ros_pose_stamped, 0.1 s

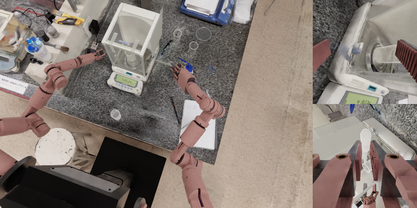R 639 -144 253, 61 55 -57, -62 -11 -77, 11. L 638 246 159, 73 -38 -57, 23 -65 72, 81. Camera 169 -216 1220, 26 9 -96, 32 -95 0
right_pose: {position: {x: 0.6389, y: -0.1437, z: 0.2529}, orientation: {x: -0.736, y: 0.493, z: -0.112, w: 0.451}}
right_gripper: {position: 0.0107}
left_pose: {position: {x: 0.6383, y: 0.2462, z: 0.1593}, orientation: {x: 0.847, y: 0.264, z: 0.328, w: 0.326}}
left_gripper: {position: 0.0811}

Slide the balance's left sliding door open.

right_pose: {position: {x: 0.6368, y: -0.1397, z: 0.2497}, orientation: {x: -0.735, y: 0.494, z: -0.110, w: 0.451}}
right_gripper: {position: 0.0000}
left_pose: {position: {x: 0.6523, y: 0.2442, z: 0.1593}, orientation: {x: 0.848, y: 0.256, z: 0.329, w: 0.327}}
